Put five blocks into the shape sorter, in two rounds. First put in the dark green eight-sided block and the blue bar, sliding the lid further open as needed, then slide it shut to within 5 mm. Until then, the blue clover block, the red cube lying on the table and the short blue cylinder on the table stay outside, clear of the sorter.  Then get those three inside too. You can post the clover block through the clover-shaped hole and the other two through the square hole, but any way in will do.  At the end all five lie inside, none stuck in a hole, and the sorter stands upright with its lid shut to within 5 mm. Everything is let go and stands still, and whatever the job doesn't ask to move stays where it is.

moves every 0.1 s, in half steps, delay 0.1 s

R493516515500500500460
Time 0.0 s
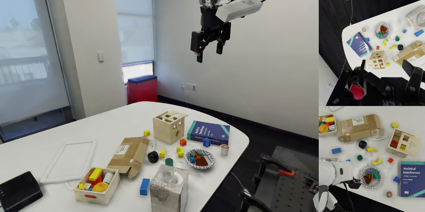C521 R541522412509594532415524453088e621442308

R486532532498498500460
R471568566498496502460
R459596596496494501460
R451620623491492502460
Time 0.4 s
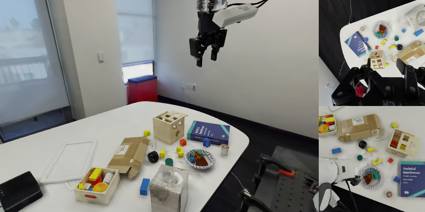C521 R539527415507595531415522452060e617441312

R447632636489488502460
R441634645487484502460
R438634651487482502464
R434632650487480502474
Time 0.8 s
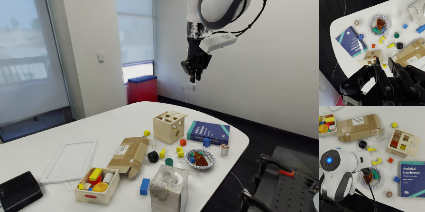C521 R532546431504596526417518447021e604439331

R432632650487480504484
R428632647487478506493
R428632647486478508500
R428634647486478508500
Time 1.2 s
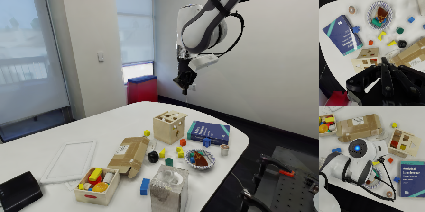C521 R524566449500598520422513439000e590446354

R428634647486480509500
R425636646488480510500
R423636646490482510500
R423636642490484510500
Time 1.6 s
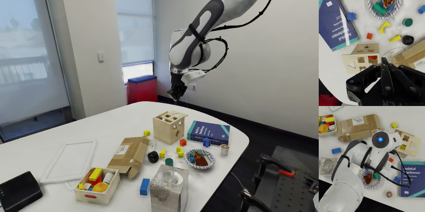C521 R516585467496599514427507432000e580462375

R426632636490486510500
R437610612492490509500
R449588592495492507500
R464550560495494505500
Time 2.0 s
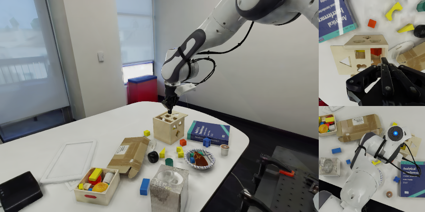C521 R509604484493599510431503428000e574483390

R474520538497496504500
R481498523497496504500
R487490514
R492488509
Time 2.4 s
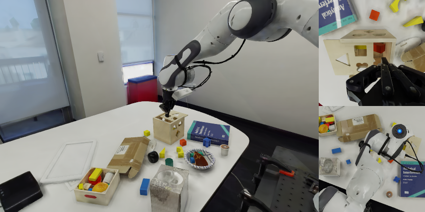C521 R506610489492599510432502427000e572493394

R495492505
R497496504
hold
hold
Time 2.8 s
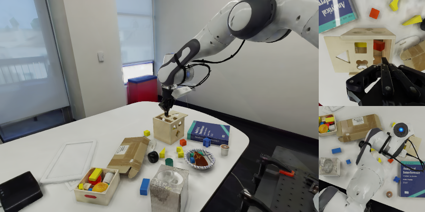C521 R505609490491599509433501426000e572493394

hold
hold
hold
hold
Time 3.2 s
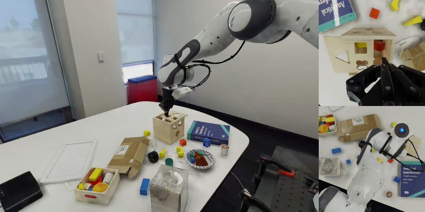C521 R505609490491599509433500426000e572494395

hold
R500518500
R498540502
R499558504
R498570508
R510558522
R519540538
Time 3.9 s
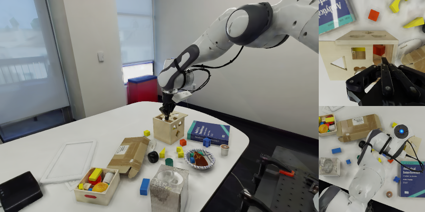C521 R505616489491599506433499426000e572498396

R530520553
R537508560
R539502561
R540502557
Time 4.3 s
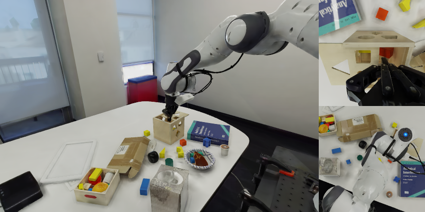C521 R510620494491599508433499426000e573503398

R535502550
R532504545
R525504538
R520504532
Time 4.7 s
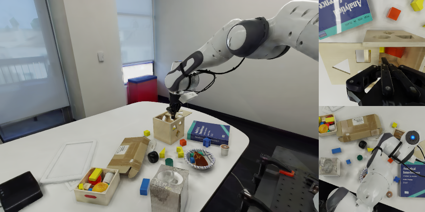C521 R516620501491599508433500426000e575507400

R510504522
R503504515
R498504508
R499504506
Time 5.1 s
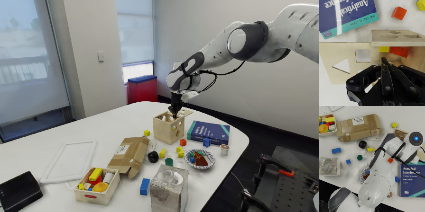C521 R518620504491599508433500426000e576509401

R499502504
hold
hold
hold
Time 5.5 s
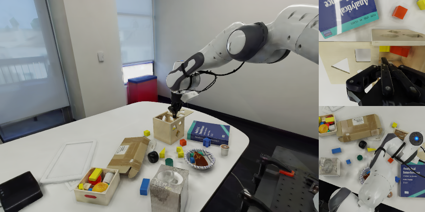C521 R518620504490599508433500426000e576510401

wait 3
R497488495
R494476491
R491446474
R490416457500500502500
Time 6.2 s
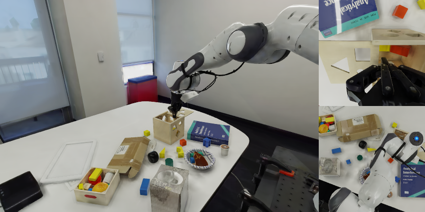C521 R517620505490599509433500426000e576509401

R485410407
R485416360502502502500
R485452314502504502500
R490484278504506503500
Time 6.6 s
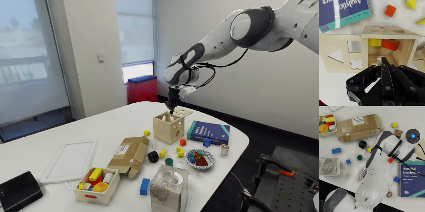C521 R512610498487599510435499424000e576498398

R501520256502506502500
R511544245502506502500
R516558250502506500500
R514552270506506501500
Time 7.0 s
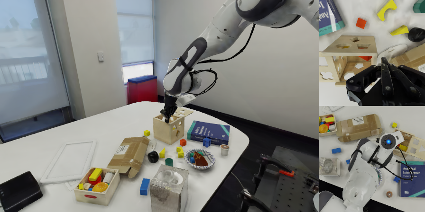C521 R504614470484598511435498424000e574482390

R514548293508506502500
R511546309508506502500
R513536348506506501500
R515526383506506501500
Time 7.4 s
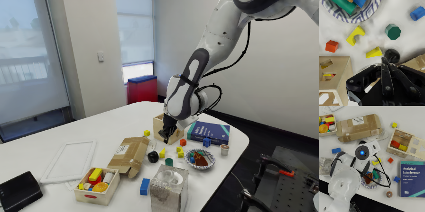C521 R502626440482598512435498424000e566478382

R517504432506508501500
R521492467504508501500
R521484488504508503500
R519482496504506503500
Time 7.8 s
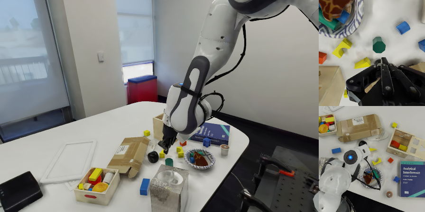C521 R501630429483598514435499424000e561478378

R520482494504506503500
R516482491502506502500
R515484487
R511484488
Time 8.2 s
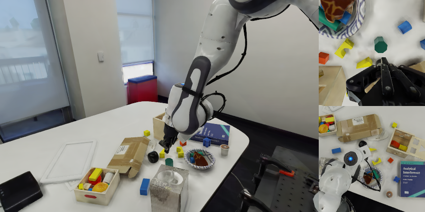C521 R503630430482597515433499425000e561477378

R508488491
R505492497
hold
hold
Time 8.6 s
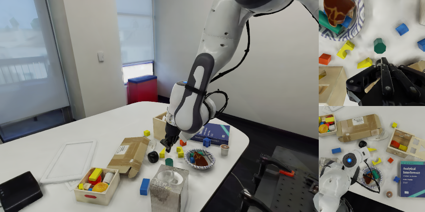C521 R504628428482597515433499426000e562475377

R498506502
R498506502
R498506502
R498506502
R498506502
R498506502
R498506502
R498506502
R497516504500498500540
R497528504500498500540
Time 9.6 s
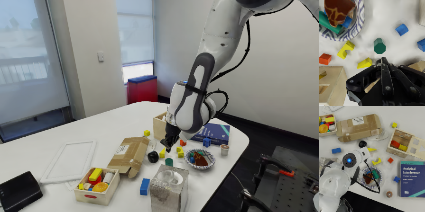C521 R504628428482597515433499426001e562475377

R499538504502498500540
R499544506502496500540
R499546506502496500538
R499546506502494500528
